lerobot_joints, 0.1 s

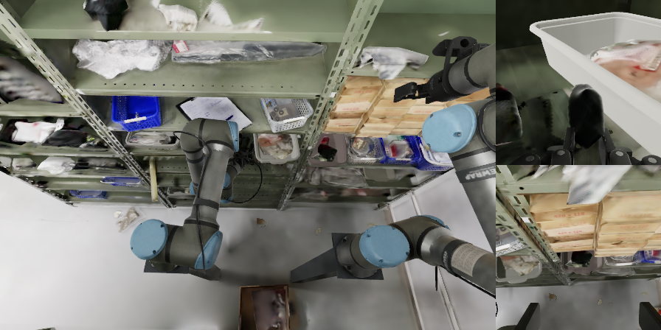R joints -74 -55 -110 -79 84 16, 374 -410 918, 48 1 -88, -2 -100 -2, 88. L joints -96 -178 -104 77 71 9, 583 63 275, 81 -43 -39, -47 -88 0, 25. Camera -138 45 1442, 48 2 -88, 3 -100 -1
{"right_j1.pos": -73.5, "right_j2.pos": -54.6, "right_j3.pos": -110.4, "right_j4.pos": -78.5, "right_j5.pos": 84.0, "right_j6.pos": 16.0, "right_grip.pos": 100, "left_j1.pos": -96.3, "left_j2.pos": -178.3, "left_j3.pos": -104.3, "left_j4.pos": 76.8, "left_j5.pos": 71.0, "left_j6.pos": 9.0, "left_grip.pos": 28}

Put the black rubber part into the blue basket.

{"right_j1.pos": -73.5, "right_j2.pos": -54.6, "right_j3.pos": -110.4, "right_j4.pos": -78.5, "right_j5.pos": 84.0, "right_j6.pos": 16.0, "right_grip.pos": 100, "left_j1.pos": -96.1, "left_j2.pos": -177.9, "left_j3.pos": -104.9, "left_j4.pos": 76.7, "left_j5.pos": 71.2, "left_j6.pos": 9.9, "left_grip.pos": 0}
